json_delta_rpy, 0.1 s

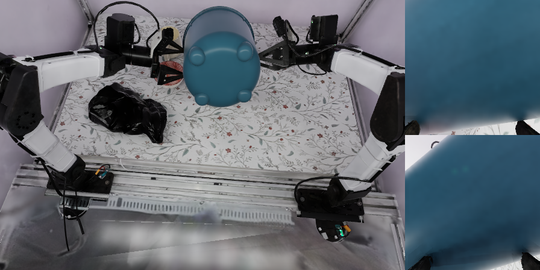R 362 -136 229, -9 99 -13, 57 -6 -82, 94. L 346 103 207, 16 -95 -28, -99 -16 -2, 94. Camera -155 4 768, 42 2 -91, 8 -100 2

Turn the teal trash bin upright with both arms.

{"right": {"position": {"x": 5.6, "y": -1.3, "z": 0.2}, "rotation": {"roll": 0.5, "pitch": -3.9, "yaw": 0.5}, "grip": 1.00}, "left": {"position": {"x": 3.3, "y": -3.9, "z": 3.9}, "rotation": {"roll": -0.6, "pitch": -4.9, "yaw": -0.1}}}
